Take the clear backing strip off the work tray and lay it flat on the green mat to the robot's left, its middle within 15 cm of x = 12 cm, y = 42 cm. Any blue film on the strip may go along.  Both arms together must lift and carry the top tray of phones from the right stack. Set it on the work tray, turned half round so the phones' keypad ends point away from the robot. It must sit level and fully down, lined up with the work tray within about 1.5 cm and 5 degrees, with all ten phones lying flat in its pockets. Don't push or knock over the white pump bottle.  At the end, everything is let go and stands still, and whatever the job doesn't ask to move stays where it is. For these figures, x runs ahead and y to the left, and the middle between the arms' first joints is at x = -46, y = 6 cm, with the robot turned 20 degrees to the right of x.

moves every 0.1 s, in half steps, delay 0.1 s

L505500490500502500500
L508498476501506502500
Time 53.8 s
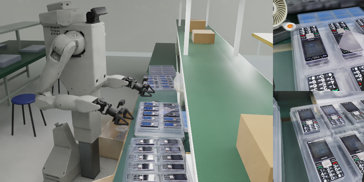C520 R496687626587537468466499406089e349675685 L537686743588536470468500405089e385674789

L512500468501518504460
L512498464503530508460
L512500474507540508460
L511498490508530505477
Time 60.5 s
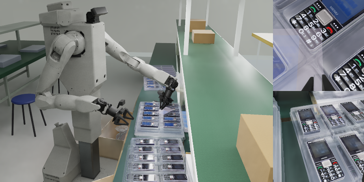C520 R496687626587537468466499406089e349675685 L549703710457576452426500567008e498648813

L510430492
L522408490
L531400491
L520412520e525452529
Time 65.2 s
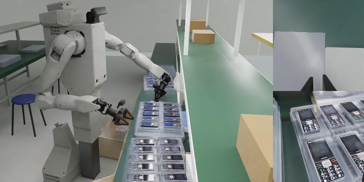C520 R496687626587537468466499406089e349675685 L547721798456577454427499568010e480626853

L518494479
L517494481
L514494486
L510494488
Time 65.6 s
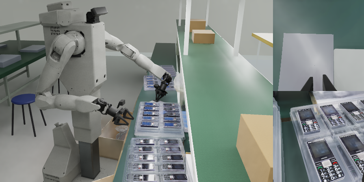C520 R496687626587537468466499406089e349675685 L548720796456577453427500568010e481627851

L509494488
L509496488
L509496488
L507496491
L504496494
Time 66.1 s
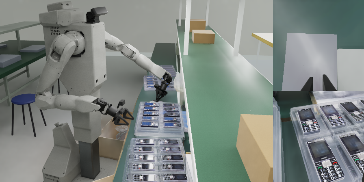C520 R496687626587537468466499406089e349675685 L549720795456577453427500568010e482628851

L501498497
hold
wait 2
L494500506
L485500512
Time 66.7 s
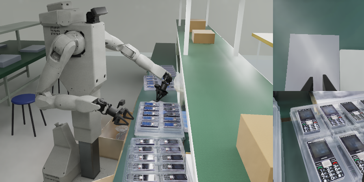C520 R496687626587537468466499406089e349675685 L550720795457577452426501568010e481627851

L470498528
L454498544
L445500560
L442502564
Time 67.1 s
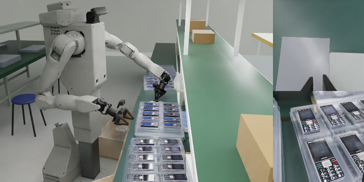C520 R496687626587537468466499406089e349675685 L545719798458576451426502567010e479624855

L444504557
L448506551
L457508539
L465510532
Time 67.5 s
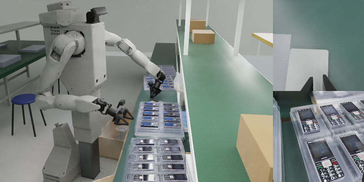C520 R496687626587537468466499406089e349675685 L536720808458577451426502567010e474617861

L478516521
L487524511
L495524504
L496524501
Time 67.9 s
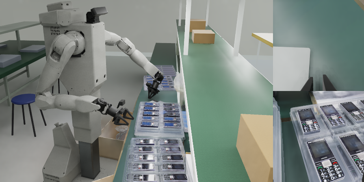C520 R496687626587537468466499406089e349675685 L533722811458577452426501567010e472615863

L496522499
L496520501
L496514501
L498510501e494516496
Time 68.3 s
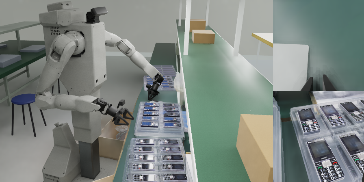C520 R496687626587537468466499406089e349675685 L532726811458577452426501567010e472618861

L501506497e494518496
L501508496
L500510494
L513504489
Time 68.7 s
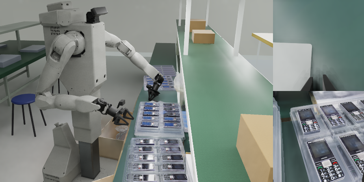C520 R496687626587537468466499406089e349675685 L533727810458576451426501567010e472621860

L516504486
L521504482
L523504481
L520504480
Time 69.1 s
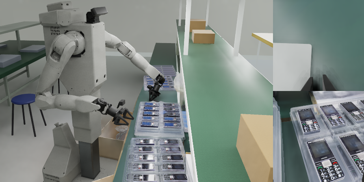C520 R496687626587537468466499406089e349675685 L535727809456576453427500568010e473623859

L513504484
L509504488
L502498493
L501492497
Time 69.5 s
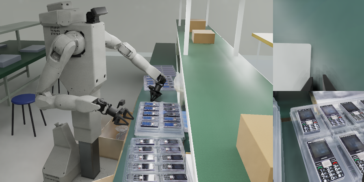C520 R496687626587537468466499406089e349675685 L537727807457576452426501568010e474624857

L501478497
L500464500
L499460504
L502462510
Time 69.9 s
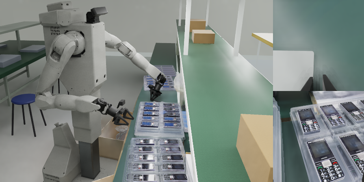C520 R496687626587537468466499406089e349675685 L537723805457576451426501567010e474623858

L501478508
L498492505
L499500503
Le496508499
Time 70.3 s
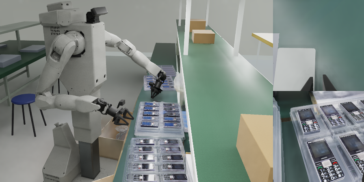C520 R496687626587537468466499406089e349675685 L538719806458577452426501567010e474619860

hold
L494504502
L491506503
hold
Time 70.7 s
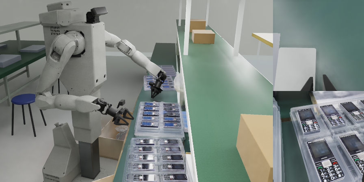C520 R496687626587537468466499406089e349675685 L538719807457577452426501567010e473620860

L504496499
hold
hold
hold
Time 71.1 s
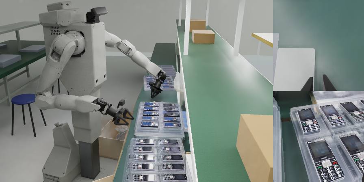C520 R496687626587537468466499406089e349675685 L538719807458577452426501567010e473619861

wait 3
L500486500
L500472500
L501436496
L506402498
L507378485
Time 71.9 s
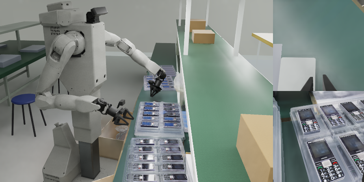C520 R496687626587537468466499406089e349675685 L536712804456576452426501568010e473615862

L507372468
Re495500487 L505404437500498500500
Re495500485 L504440418500496500500
L499478381498486501515
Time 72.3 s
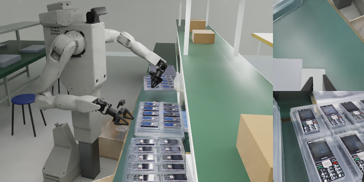C520 R496687626587537468466499406089e349675685 L538692799457577452426500567010e473603867

L495496351494478502515
R504500492 L492504337492472503509
R505500485 L496500331492470503500e507588461
R513502465 L496498331494468502500e507596455
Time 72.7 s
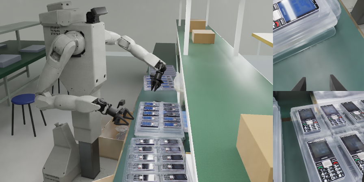C520 R496688626587537469467499406089e349675683 L538690769466576444415499552024e475613862

R521500446501498502500 L497498322492464501500
R531502423501494508460 L484506327492468503500
R525498446500496506460 L488500391494484502500
R527494435501494508460 L494496402494484502500
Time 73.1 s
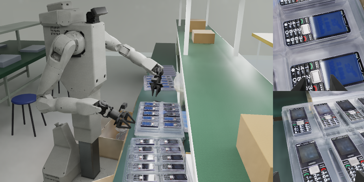C520 R500689615587541471468499405065e354678676 L537690738479573435405500531024e477630852

R519498463502494506461 L506496434498484501500
R528504437504490516477 L507492408495480498500
R519498446500494511492 L497494420496486499500
R530496423501490515500 L495496404496484499500e497568439
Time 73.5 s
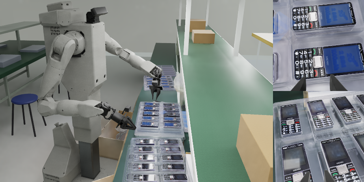C520 R503690606585548477474500404014e360680664 L539690723488572432402500518024e478639845

R522492449501494508500 L495496423496486501500e495558446
R527504428502490518500 L499498386496482499500
R538496405503486520500e549474361 L491498348494482502500
R544506380504482528500e560456325 L492500320496488501500e526582356
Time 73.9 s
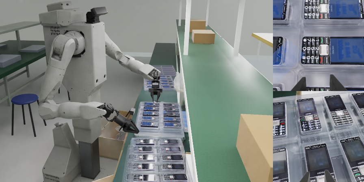C520 R508691595581556484480500402015e367679649 L538690707495572431400501507024e478650833

R550494356500482530500e571438310 L495490300494494500500e537574333
R552498351502480533500e578420306 L504492288e546562317
R555500342502480535500e588402304 L503490273e549550301
R554502332503484531500e591396322 L502492261e548540287
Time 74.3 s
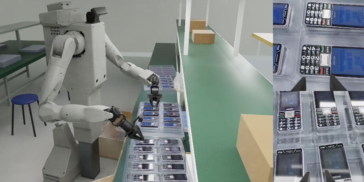C520 R515693579573568493490501400015e376672624 L537691681497571429400500504024e482661812

R553498319499488526500e597394339 L497494246e544528271
R550496320498494518500e593404370 L495496236e540516258
R547496330498498511500e591416399 L496496225e533502245
R540500347498500507500e583432423 L494500226e524490244
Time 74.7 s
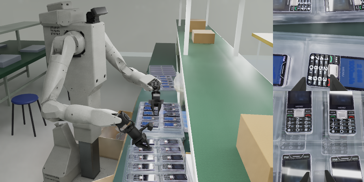C520 R522696560565576499497501400015e388661606 L538692655498570429400500503024e487665789

R534502366e575444443 L493506228e517476243
R527508394e563458462 L490512244e507468257
R521512422e549472478 L487516260e502460272
R512520462 L487526290e495460300
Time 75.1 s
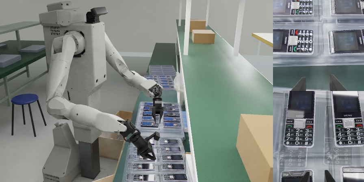C520 R527699543563577500498501400015e399653597 L538694633498570429400499502024e489665768

R505526490 L486532322e492458326
R500534500 L488542368e489468370
R499536503 L490548414e489478412
R501528502 L495542462
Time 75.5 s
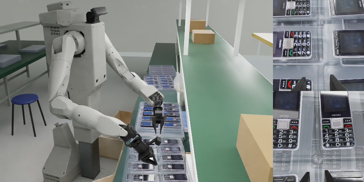C520 R529704538564577499497500400015e403652597 L537700606498570429400500503024e488660743

R500524500 L502532495
R500520500 L512534509
R500516500 L506532506
R502512499 L503522503
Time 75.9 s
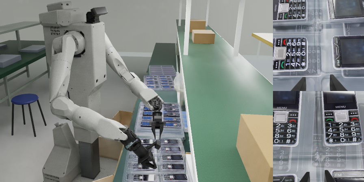C520 R528708538563577499497501400015e404654598 L536706603498570429400501504024e487659738

R502512499 L503516503
R502510499 L502512499
R502506499 L502510499
L501506497e509494501
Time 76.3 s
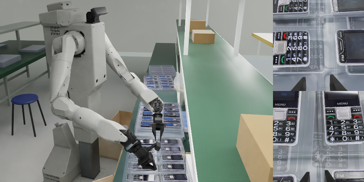C520 R528711538563577499497501400015e404654598 L537708604498570429400500504024e487659738

Le510494503
hold
L508498504
L510498505
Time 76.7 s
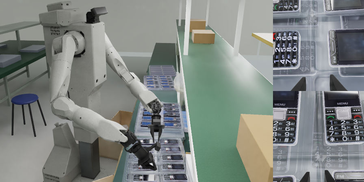C520 R528711538563577499498501400015e404654598 L534710603496570429400500505024e487659738

L505502502
hold
hold
hold
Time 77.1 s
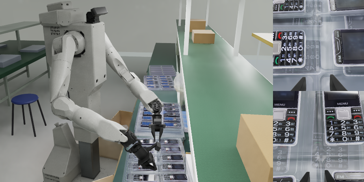C520 R528711538563577499498501400015e404654598 L536710603497570429400500504024e487659738

hold
R499504498 L501506502
R497508497 L501510502
R497512497 L499518503
R498516501 L498522501
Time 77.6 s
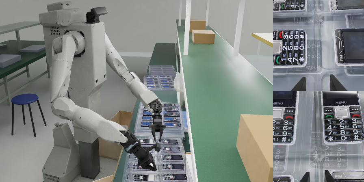C520 R528711538564577499497501400015e405654598 L537711604498570428400501504024e487659738

R501516502 L497522499
R501516504 L497520499
R503510501499500498494 L492514495501500502484
R500508500500500500494 L491508493501500502484
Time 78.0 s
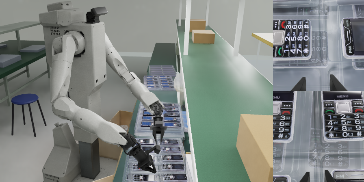C520 R528714538564577499497501400014e405654599 L538714605498570429400501503021e487659738

R500510500 L496508495500500500491
R499510498 L502512499e507494502
R502504499500500500491 L500508500502498499492e507496502
R501502502500500500491 L501504502502500499492
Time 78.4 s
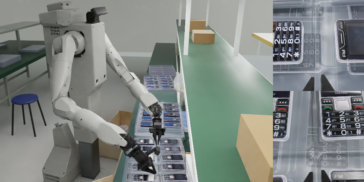C520 R528716537563577499497501400006e406654599 L536716603498570428400500503006e487659737

hold
hold
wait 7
R500488500 L498490501
R500476500 L498478501
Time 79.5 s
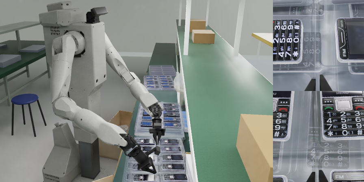C520 R528716537563577499497501400004e406654599 L536717603498570429400501504004e487658737

R502444499 L498444501
R501414496 L498412494
R503378490 L500380489495500498496
R504356488495498493496 L505362490492500496496
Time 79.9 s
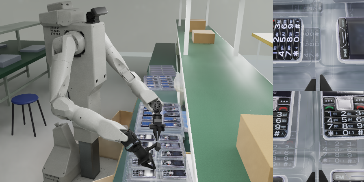C520 R527712541561579501497503400004e404654599 L536712607497573432400498503004e489658740

R504380516495498493496 L504384518492500496496
R504414545 L502418546493500498496
R510460586497494499496 L494460589496494499496
R515490616500488500496 L488486619496488501496
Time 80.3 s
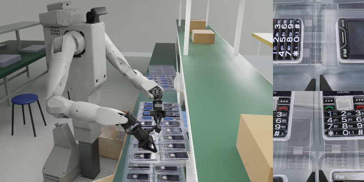C520 R529688546563577500498501400004e398652595 L537688612499572430400501502004e493658750

R524500630499480498496 L476500632496480501496
R531498631499474498496e495504504 L472500634496476499496
R538492629499470498496e508492493 L465496632496470499496e423552622
R545474624499466496496 L462486629494466496496e446526637
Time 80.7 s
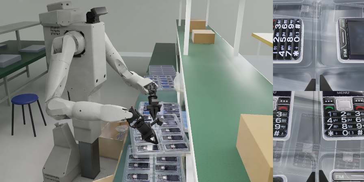C520 R533692572561579507510501401004e396656599 L533692638506573432401498490004e486667773

R550466626500462494496 L460482625494462496496e469500648
R552470632502462495496 L458484630496460495496e469490648
R552476637505460496496 L456486631497458497496e443500631
R553476640505458496496 L453486628497456497496e413512612
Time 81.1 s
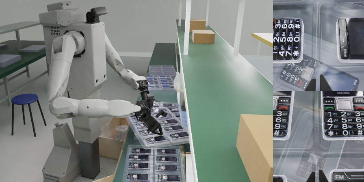C520 R541691594558579519533499405004e402654598 L526691659521572434405499468004e478669795

R553476640505456496496 L451488616497454497496e392522588
R554476636505456496496 L449488606497452497496e380524569
R552474638505456496496 L448488598495448498496e376524556
R551474645505456496496 L448486598495446498496e370522547
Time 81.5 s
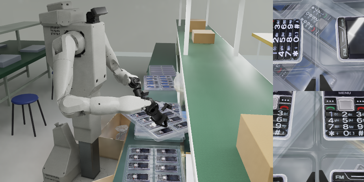C520 R549691616552579532554499416004e412653599 L520691676535573441414500449004e465671808

R548474649506454498496 L447488594495444498496e364522535
R545476654506452500496 L447488589495444498496e356522520
R543478653506452500496 L448488580494452500496e366516517
R538476652508452499496 L452488573494460500496e378508517
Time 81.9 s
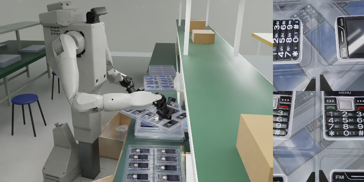C520 R559691645540579547577499436004e430651606 L514691693553572455433502426004e445674815

R536484651506452500496 L456494565494468500496e391502516
R532492648506454498496 L460502555496472499496e400498513
R528504613503462497496 L470518530496480501495
R521520582504470499496 L477528506496486501495
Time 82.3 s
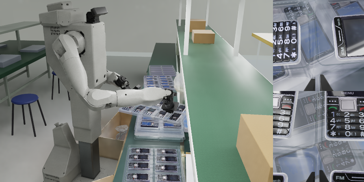C520 R566692672524578558592501461005e446649616 L509693706562571467451503413005e428675818

R511530541502482499495 L484534487494496502495e449508478
R504530518504490499495 L488536483494500502495e453508477
R500524511504494499495 L487526481492500503494
R498520507 L485522482492502503494
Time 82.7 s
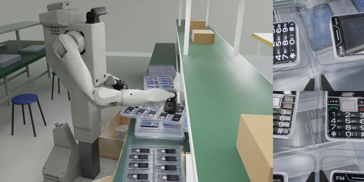C520 R567700679518578560595501470005e452649622 L508700708564571471455504411006e419675817

R501506508 L489510483494502502494
R499504509 L488506485495504504494e470504481
R498502507502498499514 L488504485495504504514e470504481
R495502508502496499511 L486500484495502504510
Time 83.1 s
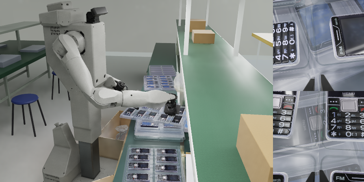C520 R568701679518577561595501470006e452650623 L509702707565570470455503411007e418675816

R495500508500496500509 L484498485495500504508
R496500501 L494498496
R497500497 L497498497
R497502497 L497498497
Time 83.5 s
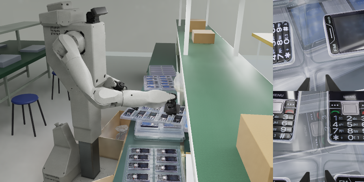C520 R568701680518577561596500472015e453650624 L507702705564570468453501412015e416676814

R497502497 L497498497
L497498497
hold
hold
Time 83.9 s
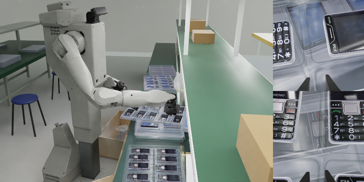C520 R568701680518577561596500472015e453650624 L507702705564570468454501411015e415676814

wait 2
R499488498 L500488500
R499478498 L502474499
R496458489 L518448498
R494442477502502499500 L533430497502502499500e502516459
R478448463502514499500 L559440510501514497500e545506494
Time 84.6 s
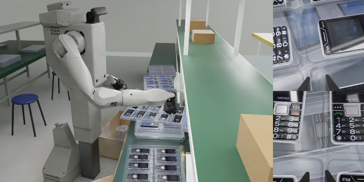C520 R566697680516577561596501473015e451650622 L506697704561572466453499412015e416676813

R463466452501526497500 L582452519501524496500
R437488457502540499510 L595474544507542495500
R417510466503552503510 L605484560509552495500
R407516485505558502506e360578502 L609492543508568499500e746358668
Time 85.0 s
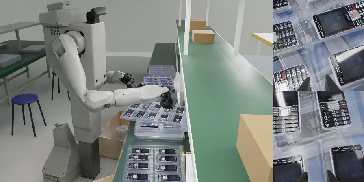C520 R562687672532576557588498453022e440652614 L519687705556569454439497421015e430675817

R402506495504566501500e352590531 L626492537508582499500e780320662
R396502508504574499500e342604570 L652492526510594498500e802296635
R384502515504584501500e354540485 L682484521509606497500e813284601
R374504529506594500500e363524473 L707480514511618494500e817284559
